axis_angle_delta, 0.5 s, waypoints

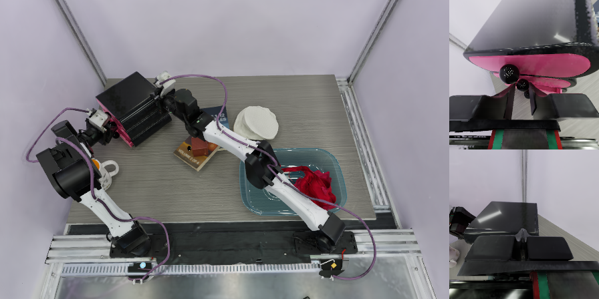R 500 282 201, 64 76 6, 76 -65 -1, 0. L 439 459 100, 86 -45 -24, -51 -81 -30, 30. Camera -182 17 951, 51 0 -86, -1 -100 -1

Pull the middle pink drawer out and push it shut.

right position: -0.1 -0.1 -3.0; rotation: -0.76 0.66 0.01 4.8
left position: -3.6 3.1 -0.3; rotation: 0.60 0.60 0.53 11.0; gripper: 2.0
